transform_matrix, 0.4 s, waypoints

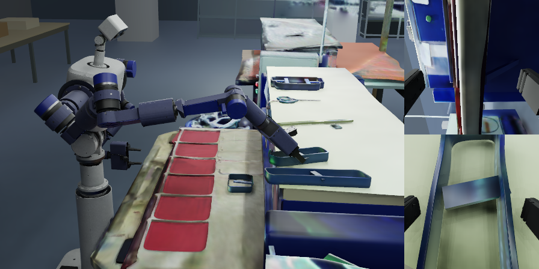R 792 -531 451, 65 27 -71, 38 -93 0, 77. L 84 405 22, 100 -2 -1, -1 -1 -100, 68. Base. Head -3 48. Camera 647 -1866 993, -9 93 -34, 100 10 0
right matrix: 0.656 0.380 0.652 0.792 0.266 -0.925 0.270 -0.531 0.706 -0.003 -0.708 0.451; gripper: 0.077
left matrix: -0.017 -0.009 1.000 0.084 -1.000 -0.006 -0.017 0.405 0.006 -1.000 -0.009 0.022; gripper: 0.068
base: 0.000 0.000 0.000
head: -0.055 0.836

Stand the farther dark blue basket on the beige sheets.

right matrix: 0.649 0.381 0.659 0.794 0.269 -0.924 0.270 -0.528 0.712 0.002 -0.703 0.450; gripper: 0.013
left matrix: -0.017 -0.009 1.000 0.084 -1.000 -0.005 -0.017 0.405 0.005 -1.000 -0.009 0.022; gripper: 0.069
base: 0.000 0.000 -0.002
head: -0.053 0.837
